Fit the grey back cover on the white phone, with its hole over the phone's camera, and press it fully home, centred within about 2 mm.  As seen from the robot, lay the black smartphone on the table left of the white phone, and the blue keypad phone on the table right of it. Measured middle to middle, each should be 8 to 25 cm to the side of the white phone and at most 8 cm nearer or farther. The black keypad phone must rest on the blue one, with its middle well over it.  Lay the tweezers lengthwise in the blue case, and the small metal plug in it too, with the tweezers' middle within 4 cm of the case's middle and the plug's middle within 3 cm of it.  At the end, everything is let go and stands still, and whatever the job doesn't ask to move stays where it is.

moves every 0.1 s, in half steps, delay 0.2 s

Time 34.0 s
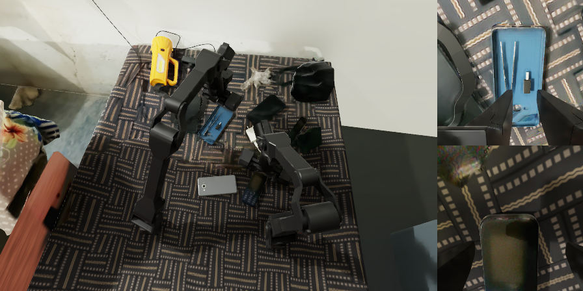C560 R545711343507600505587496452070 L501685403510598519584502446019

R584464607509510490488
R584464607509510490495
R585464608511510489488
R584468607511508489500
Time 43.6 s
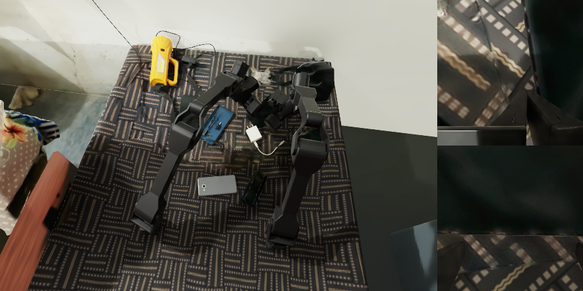C560 R564710406489593535574483566085 L540708420560577521551483416000

R497500503 L504506494
R494500507 L506504493
R494500507 L507504491
R493502505 L509504490
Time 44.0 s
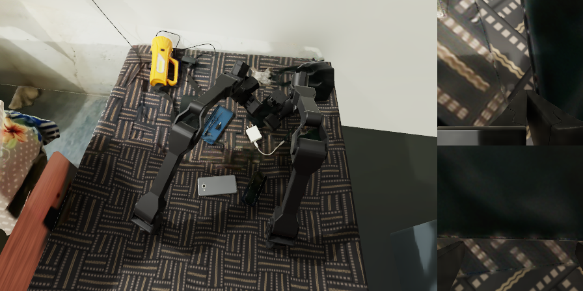C560 R563710406489593535573483566085 L540708420560577522551484416000

R493500505 L509506490
R490502506 L511502489
R488500507 L513502489
R490502506 L511504489
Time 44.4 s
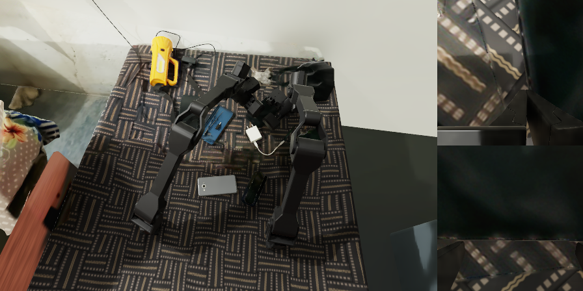C560 R563710407490593535574483566085 L541708420560577523552484416000

R491502505 L511506489
R493500505 L509506490
R493500505 L509502490
R491500505 L509504490
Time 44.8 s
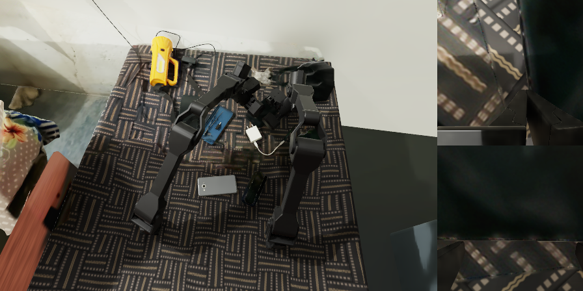C560 R563710407491594534574483565085 L541708420559577524553485417000

R493502505 L509504490
R493502505 L511502489
R491500505 L509506490
R491500505 L511502489
R491500504 L509504490
R493500505 L509504490
R491502504 L509504490
R493500505 L509504490
R491500505 L509504490
R491502505 L511504489
R493502503 L511506489
R491500504 L509502490
R491502505 L509502490
R491502504 L509504490
R491496504 L509502490
R491494504 L510498487
R491486504 L508490486
R490478502 L509484486
R491464499 L505470485
R489456498 L506458483
R491460499 L509460484
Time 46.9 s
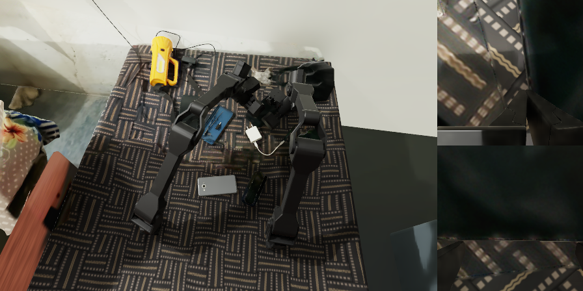C560 R562709406491594533574484566085 L540707419558578524554485417000

R491470499 L509470486
R492484501 L510484487
R493492503 L510492487
R493496505 L511496489
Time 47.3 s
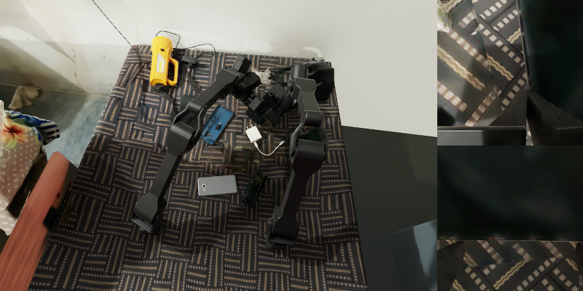C560 R562702405491594533574484566085 L540701418558578524554485417000

R491496505 L513498489
R493496505 L511498489
R493494505 L511498489
R493496505 L511498489
R493496505 L511500489
R493496505 L513496489
R491496505 L513498489
R493496505 L511498489
R495496504 L509500490
R493496505 L511496489
R493496505 L513498489
R481496496503494501500 L498498479499500498500
R470494490501490502500 L488496468497496499500
R449492479499482503500 L463498450496486500500
R432492469497476503500 L444494440493478498500
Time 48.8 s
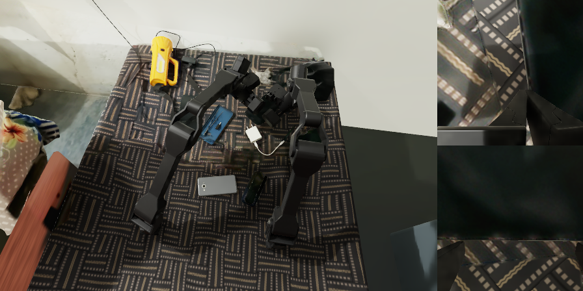C560 R560702404491594533573484567085 L538700417558578525555485418000

R416492460497470503500 L430500424491474499500
R410494456496466506500 L425498418491474499500
R401498450496464506500 L415500415494472500500
R398500447495466504500 L414502411494470500500
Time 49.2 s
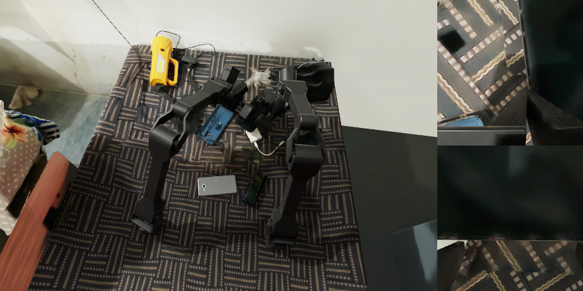C560 R548701397485595528561487578085 L524700406552580531569483429000

R390504444493466505500 L413504409493470498500
R390504444494466507500 L409508411493470498500
R389506442496466506500 L411510410493474498500
R389510440496470506500 L412510412493476498500
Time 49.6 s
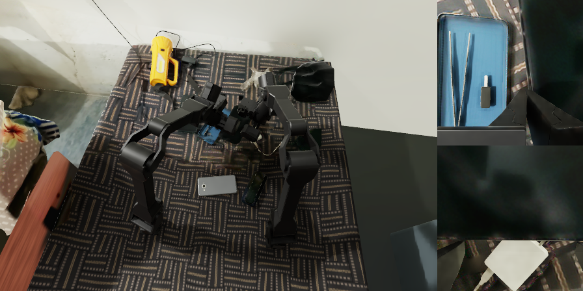C560 R529701386478596519541491591085 L504700389542582539584482448000

R387512441496472506500 L413512414493476498500
R386514439494472507500 L412514416495476498500
R386514439496474506500 L414514418495480498500
R388516438496476506500 L415516419496482500500
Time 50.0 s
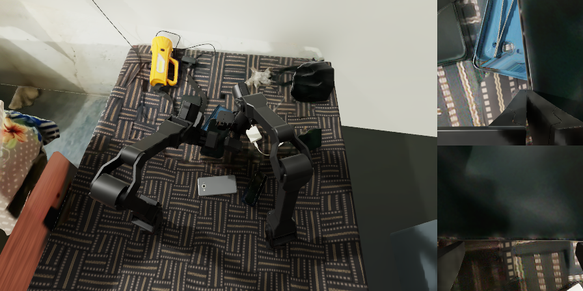C560 R509704374474596511522495597085 L484703372532584543593482467000

R385518437496476506500 L415516419497482499500
R387518437496476506500 L415518419497482497500
R395516440496478506500 L422518427497484497500
R402514446496480506500 L430514435497486497500
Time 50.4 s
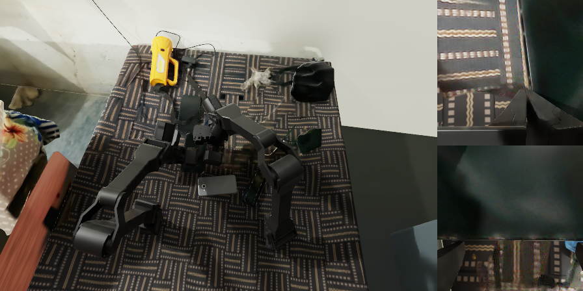C560 R489708362472596504506498600085 L464707356523586545597483483000

R422518460496486506500 L449518451499490498500
R438522468498488505500 L465522464499494498500
R459524482498494505500 L485526482
R472524489500496504500 L496528491
